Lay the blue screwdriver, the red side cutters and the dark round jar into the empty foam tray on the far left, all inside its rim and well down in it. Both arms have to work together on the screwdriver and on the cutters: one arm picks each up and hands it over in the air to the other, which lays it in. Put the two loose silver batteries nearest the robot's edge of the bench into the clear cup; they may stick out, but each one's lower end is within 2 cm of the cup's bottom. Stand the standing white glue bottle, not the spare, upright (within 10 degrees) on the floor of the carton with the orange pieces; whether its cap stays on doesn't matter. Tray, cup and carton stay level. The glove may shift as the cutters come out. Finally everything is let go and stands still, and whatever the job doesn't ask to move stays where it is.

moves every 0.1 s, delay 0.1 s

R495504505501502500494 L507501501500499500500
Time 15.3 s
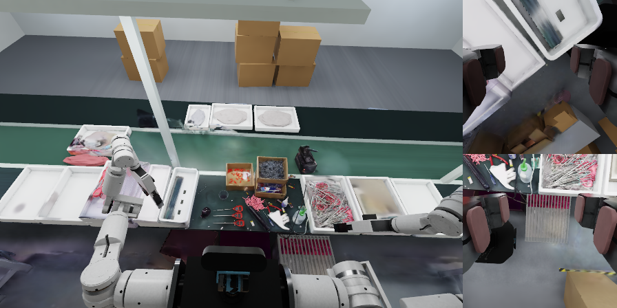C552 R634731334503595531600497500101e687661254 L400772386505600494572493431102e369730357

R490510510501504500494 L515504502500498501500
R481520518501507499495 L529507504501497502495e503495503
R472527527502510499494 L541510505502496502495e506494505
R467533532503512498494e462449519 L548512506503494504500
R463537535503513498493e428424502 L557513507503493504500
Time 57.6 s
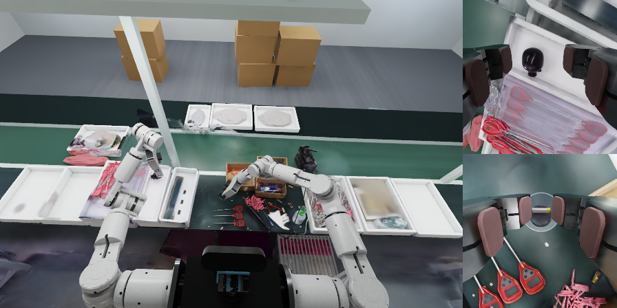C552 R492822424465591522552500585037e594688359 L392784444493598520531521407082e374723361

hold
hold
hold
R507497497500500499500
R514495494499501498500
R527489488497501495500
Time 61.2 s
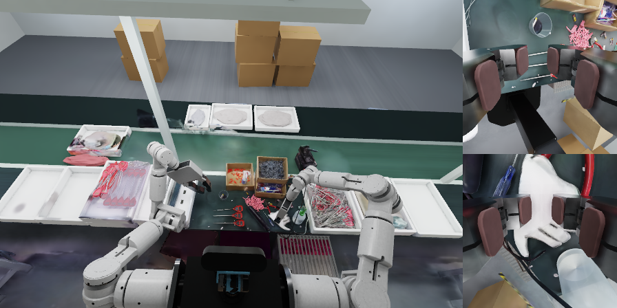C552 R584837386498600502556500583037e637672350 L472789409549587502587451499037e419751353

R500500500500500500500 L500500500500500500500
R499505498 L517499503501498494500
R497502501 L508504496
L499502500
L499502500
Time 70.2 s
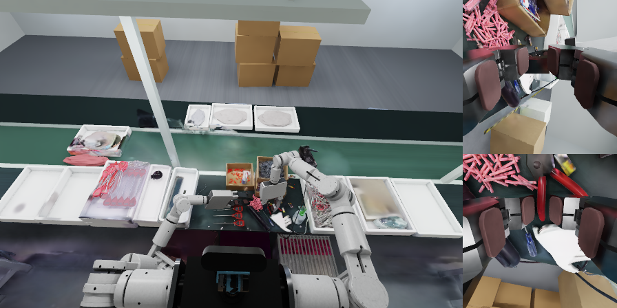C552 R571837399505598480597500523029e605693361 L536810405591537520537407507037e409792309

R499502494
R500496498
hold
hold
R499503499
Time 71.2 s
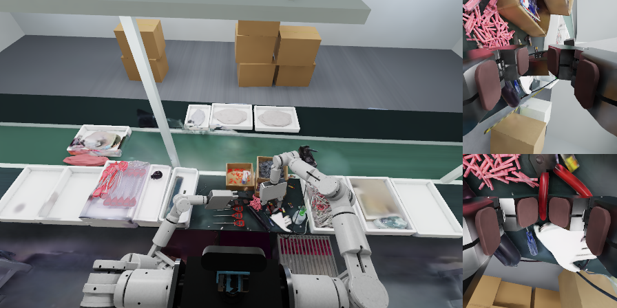C552 R570838398505598479597500524014e606693361 L536810405591537520537407507037e409792309

hold
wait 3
R500498500
R500496501
R500493500
R500490500
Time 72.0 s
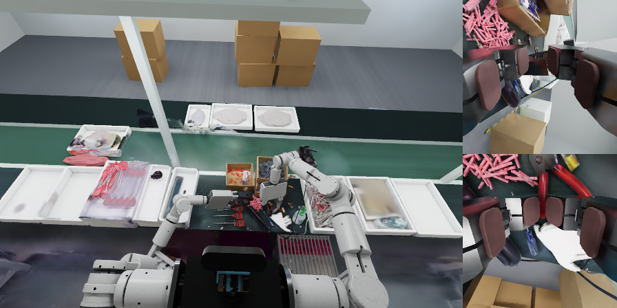C552 R570838398505598479597500523016e606692361 L536810405591537520537407507037e409792309

R500491501
R499493501
R499496500
hold
hold
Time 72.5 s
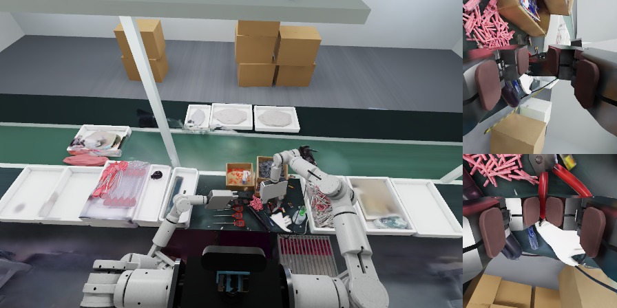C552 R570835398505598479597500524016e606690361 L536810405591537520537407507037e409792309

hold
R500503500
R500505499
R500508499
R500510500
R501507500
R500504500
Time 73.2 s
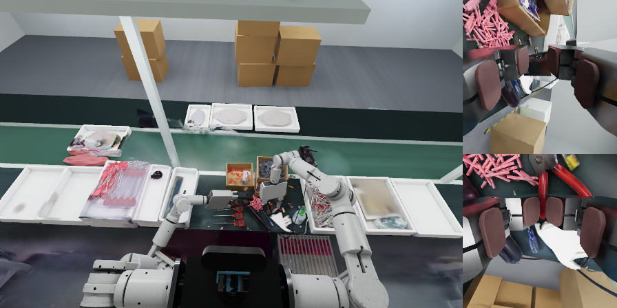C552 R570837398505598479597501523016e606692361 L536810405591537520537407507037e409792309

R500502500500499500508
R500500500500499500508
hold
hold
hold
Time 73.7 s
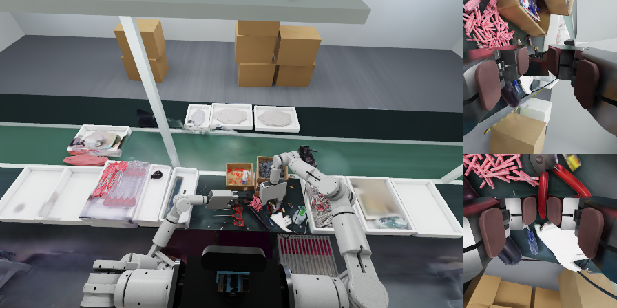C552 R570838398505598479597501524023e606693361 L536810405591537520537407507037e409792309

hold
R500501500
R500502500
hold
R500502500
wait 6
R500501500500500500495
R500502500500500500495
R502503502
hold
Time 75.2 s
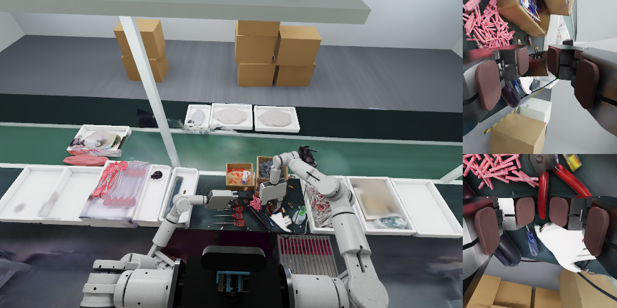C552 R570839398505598479597501524018e606693361 L536810405591537520537407507037e409792309

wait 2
R500499500
R500498500
R500495500
R500492500
R500490501
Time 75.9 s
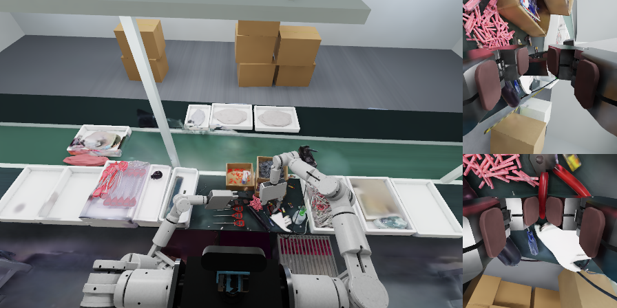C552 R570838398505598479597500524018e606692361 L536810405591537520537407507037e409792309

R500489501
R500491501
R500494500
R500497500
hold
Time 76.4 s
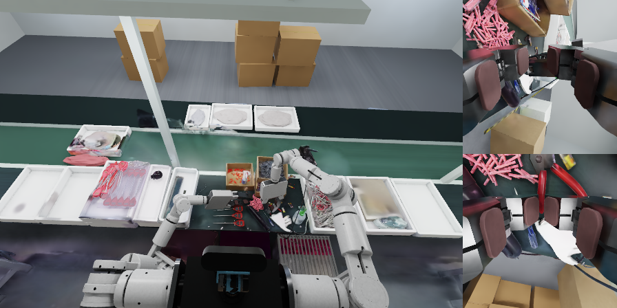C552 R571834398505598479597500524018e606690360 L536810405591537520537407507037e409792309

hold
hold
R499502500500500500511
R499504500500500500511
R499506500
R500507500
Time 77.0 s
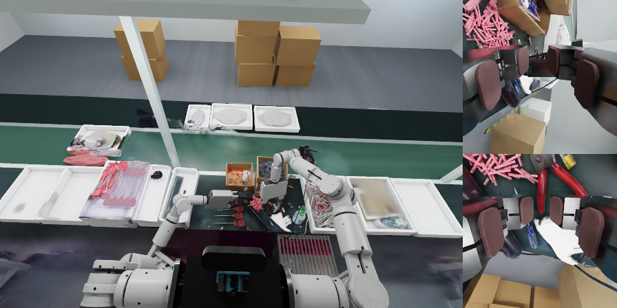C552 R570835398505598479597500524030e606690361 L536810405591537520537407507037e409792309

R500508500
R500508500
R500505500
R500503500
R500502500
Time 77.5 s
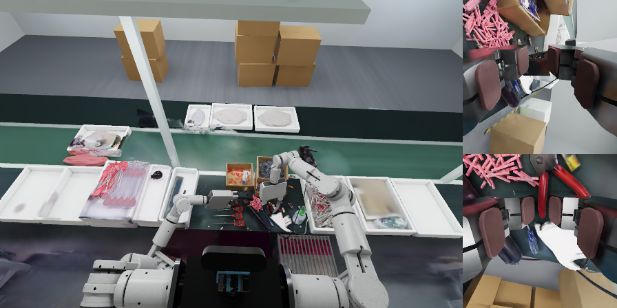C552 R570838398505598479597501524029e606692361 L536810405591537520537407507037e409792309

R500502500
R500502500
R500502500
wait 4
R500502500500500500486
R500502500500500500486
R502503503
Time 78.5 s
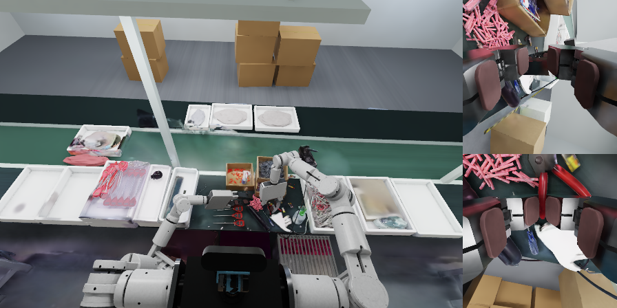C552 R570838398505598478597501523016e606693361 L536810405591537520537407507037e409792309

R501501500
R501501500
hold
R500500500
R500498500
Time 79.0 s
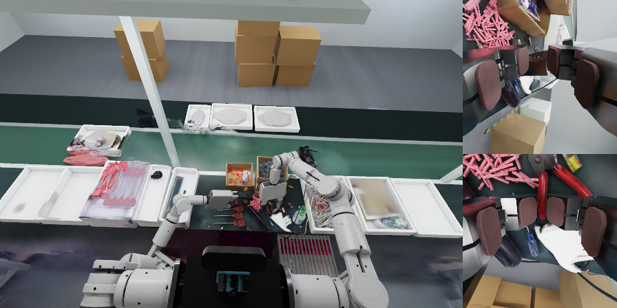C552 R570839398505598479597501524016e606693361 L536810405591537520537407507037e409792309

R500495500
R500492500
R500491500
R500490501
R500492501
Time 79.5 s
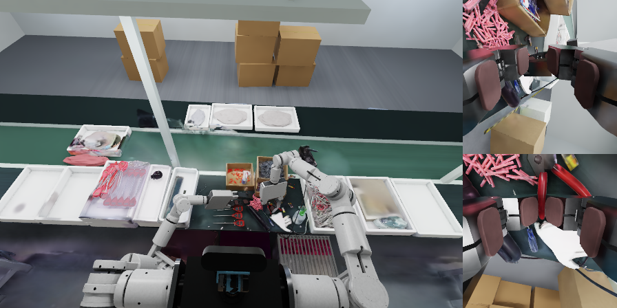C552 R570836398505598479597500524015e606691361 L536810405591537520537407507037e409792309

R500494501
R500497500
hold
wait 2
R499498500
R499496500
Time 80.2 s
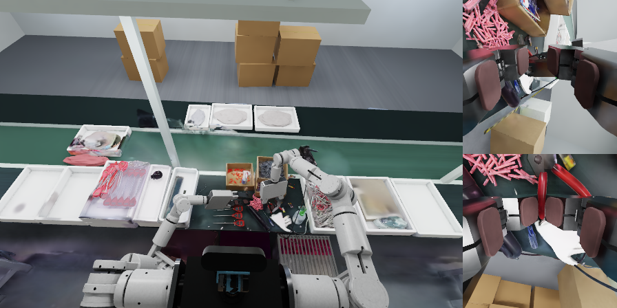C552 R570834398505598479597500524015e606689360 L536810405591537520537407507037e408792309

R499492500
R499489500 Le485499505
R498485500 L506503502e487499505
R498482500 L510510502500499501500
R498481501 L521512505499497500500
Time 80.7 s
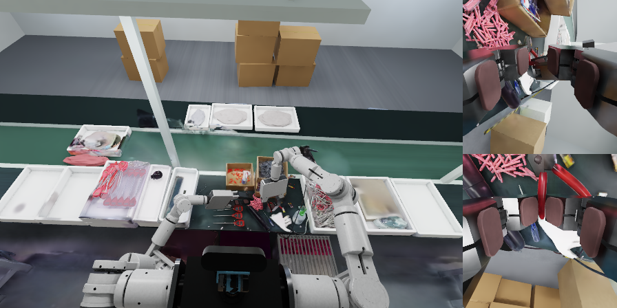C552 R570828398505598479597500524015e606686360 L537811406590538520537407507037e406791310

R498481501 L528516507
R498484501 L530515506e503496510
R499487501 L529514507500499500500e498495514
R499491500 L524511506
R499495500 L520507505
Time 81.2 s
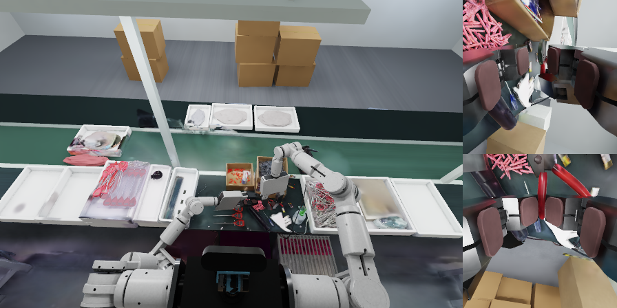C552 R569819398505598479597500524015e606681359 L552819409590538523537407509037e412790314

R500498500 L513503504
L508500503e488496512
L504500501e485497510
hold
hold
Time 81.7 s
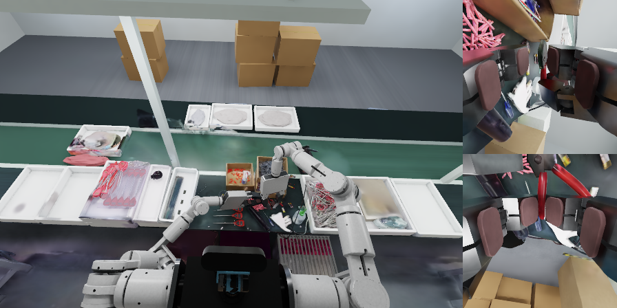C552 R569819398505598479597500524015e606681358 L557819411590537523536407508037e412788317

hold
hold
hold
hold
hold
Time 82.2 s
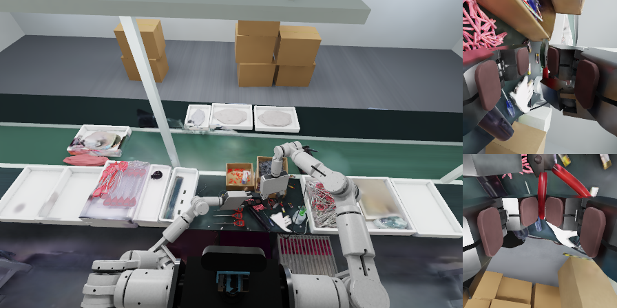C552 R569819398505598479597500524015e606681358 L557820410590538523537407509037e411788317

hold
L501500500
L502499500
L506499500
L509500500e494496508
L512501501e494495512
L513502502
L515502503
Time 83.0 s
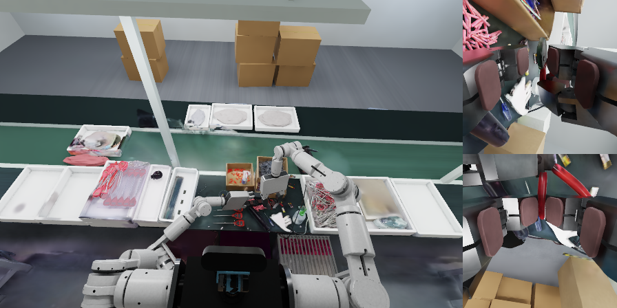C552 R569819398505598479597500524015e606681358 L561820410590538523537407509037e411786320

L516502503
L514501503e500493512
L512501503e496492514
L507502502
L504500501
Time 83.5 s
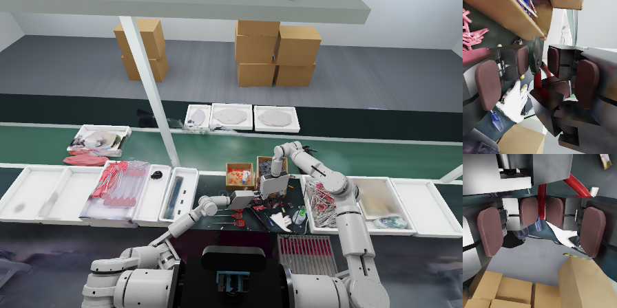C552 R569819398505598479597500524015e606681358 L568821412590538523537407509037e414783325

L502500500500500500480
L501500500500500500480e492496508
Le489495509
hold
hold
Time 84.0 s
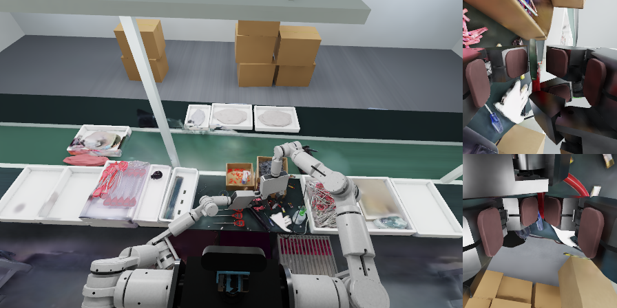C552 R568819397505598478597501524015e606681358 L569821412590538523537407509016e412782327

hold
hold
hold
hold
hold
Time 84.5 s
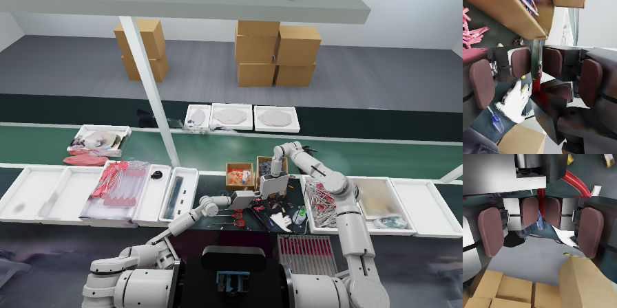C552 R568819397505597478597501524015e606681358 L569821412590538523537407509015e412782328

hold
hold
R500499500500500500521
R500499500500500500521
R500500500500500500505
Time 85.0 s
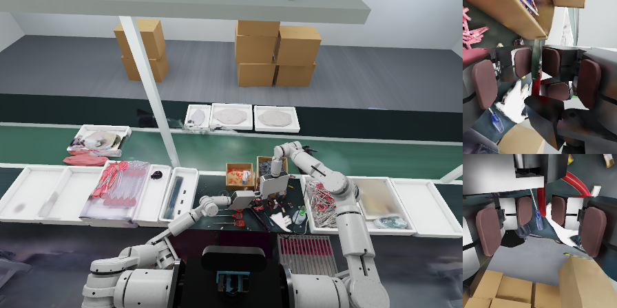C552 R568819397505598478597501524034e606680358 L569821412590538523537407509015e412782328

hold
R500498499
R500497498
R501493496
R503489495
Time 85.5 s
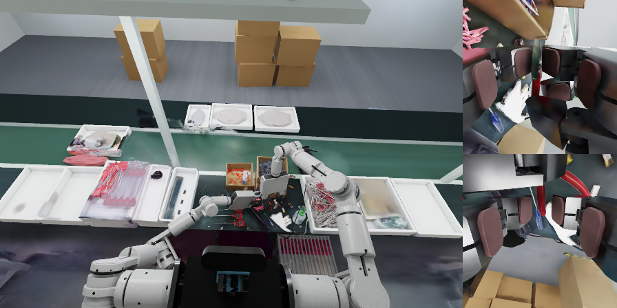C552 R568817396505598478597501524036e608678358 L569821412590538523537407509015e412782328

R506484492
R508481489
R510481490
R511483491
R508488493
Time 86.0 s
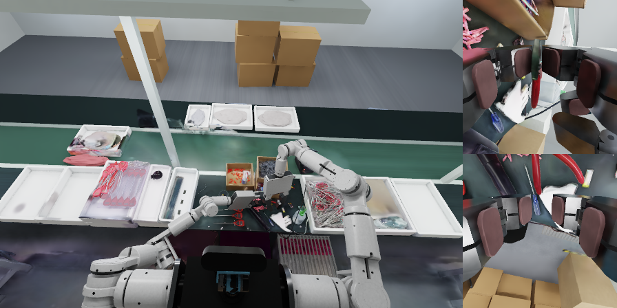C552 R572809392505597478597500524036e612671355 L569821412590538523537407509015e412782328

R505492496
R503496498
hold
hold
hold
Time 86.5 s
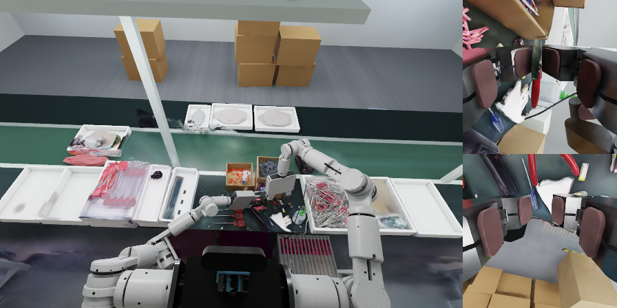C552 R574806390505598479597500524036e615668353 L569821412590538523537407509015e412782328

L497498500
L495495500
L490490500
L485487500
L481485501e480499503
L479483501e478499503
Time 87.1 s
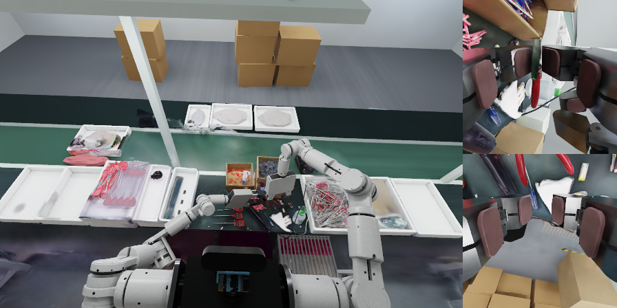C552 R574806390505598479597500524036e615668353 L564816412590537523536407509015e407782328

L474484498500500502500
L470484497499501504500
L462486495499502508500
L456487494499502511500
R501500501500498500500 L454488492498502513500
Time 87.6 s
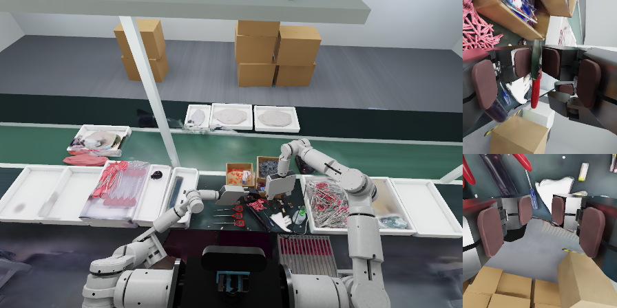C552 R574806390505598479597500524036e615668353 L547808410586546520545411510015e395779332

R502501501500497500500 L452487492498503513500
R504503503502491502505 L452486493499503513500
R507505505503484503505 L452487493498502513500e483472522
R510505507503480504500 L453486493498503513500e486471521
R512506509504476505500 L452487493498503513500
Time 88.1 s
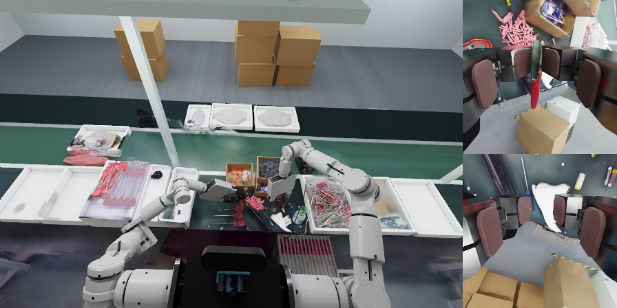C552 R577808392505598483591502541041e619667352 L521803404573567513566426511015e383765344

R513507509505475505500 L452486493498502513500
R513507509505475505505 L452487494498502513500
R513507509504474505506 L453487494498502514500
R513507508504474505500 L453487495497501514500
R513508508504475505500 L452487497496500515500
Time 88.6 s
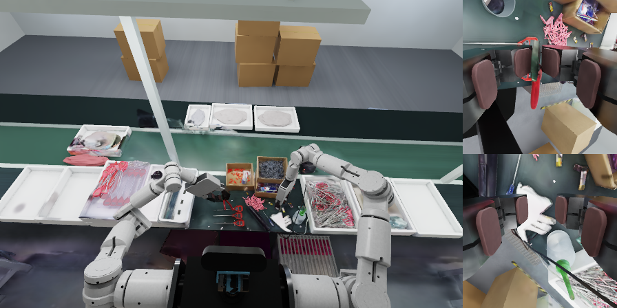C552 R584811397502600494560504580047e631666349 L495797400553584507584446511015e378746355

R514508509504475505500 L452487499495498517500
R512509508504475504500 L454487501494496518500
R511509506503475504500 L454488501494496519500
R510511504501474502500 L454487501494496518500e530472513
R508513502501474501500 L453487501494496518500e534479510
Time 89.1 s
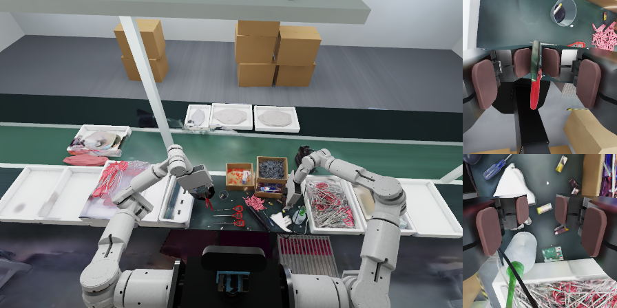C552 R590816401495600501513500599047e644670346 L468791400521598499596479521015e384725364

R505517501501478501500 L456489500493496518500
R505521499500483500500 L455489501493495519500
R503522499499489500500 L454489500493495519500e535483505
R502522500499494500500 L454490500493496518500e536491502
R501517500500497500500 L456495498493496515500
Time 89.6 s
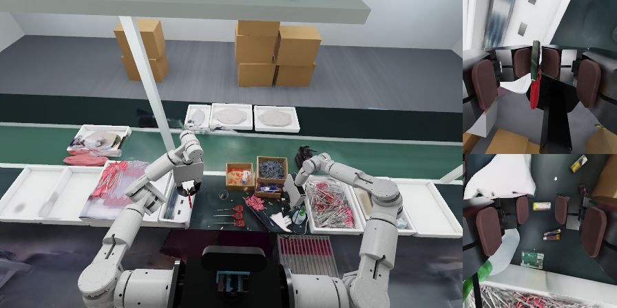C552 R592826401494600499481500598047e647678348 L441786401486598487594518530015e400714367

R500511499 L454497498494496514500
R500505499 L451500498495496512500e507503500
L451503497495496510500e502511499
L453507496495496508500
L451507497495496508500
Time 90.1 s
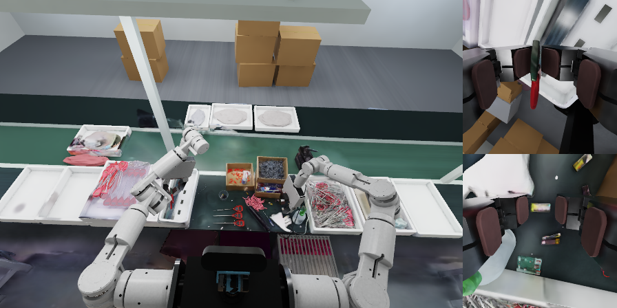C552 R592830402494600499480499598047e647680349 L415786400465590475585542533015e406713367

L450506498495496509500
L450506497495496509500e500507499
L451506497495496508500e501509499
L454508495495496508500
L461512497496497507500
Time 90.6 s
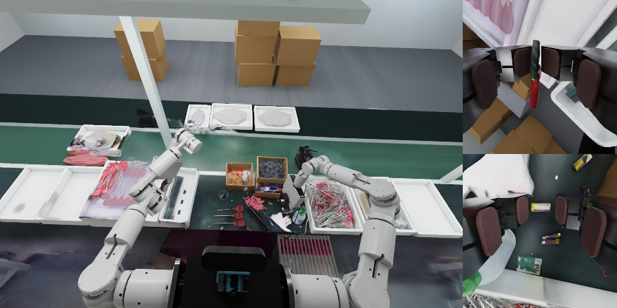C552 R592830402494600499480499598047e647680349 L388789400453581465574558534015e403715367

L468516498497498505500
L478518498498499503500
L487520498e501517498
L493516499e502516497
L499513498
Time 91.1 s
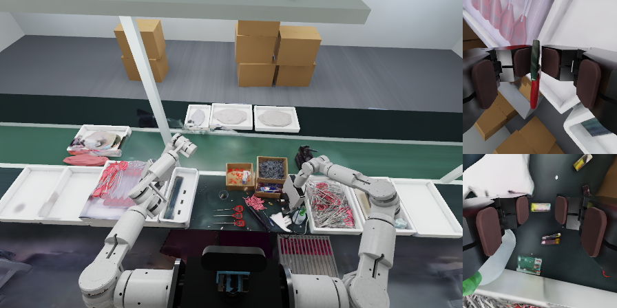C552 R592830402494600499480499598047e647680349 L374798399449576461569564534015e402719367

L500505499
hold
hold
hold
R501501500500500498500 L499502501
R501501500501499496500 L499504501
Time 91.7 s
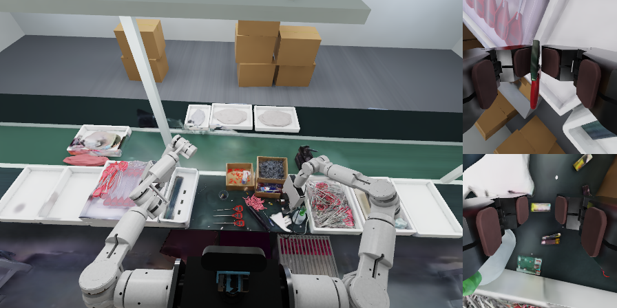C552 R592830401495600499479500598047e645680350 L374800399449576460569564533015e402721366

R501500501502499494500 L499507501
R504500501502500491500 L498510502
R504500501503500488500 L498511502
R504501501504499486500 L499511502
R503501501504498486500 L499510502
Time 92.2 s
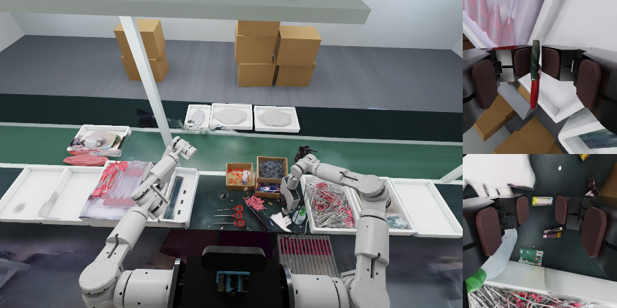C552 R594831401511599503479500598047e633677353 L373805400449576460569564534015e404722366

R503500501504499486500 L500508502
R503500501503499486500 L500507501
R503501501503499486500 L500506501
R502501502504499487500 L500504500
R502501502503499489500 L500503500
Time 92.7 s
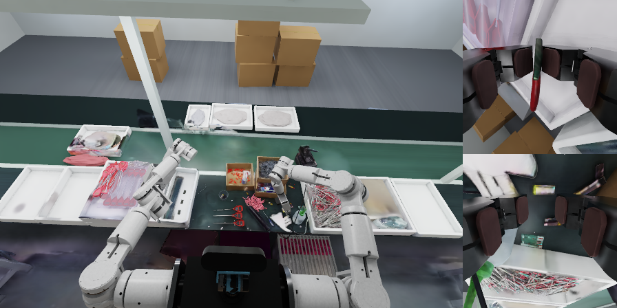C552 R596831402536593508478500598047e609676357 L373809401449576460569564533015e407721366

R501500501502499493500
R500500501501499495500
hold
hold
hold
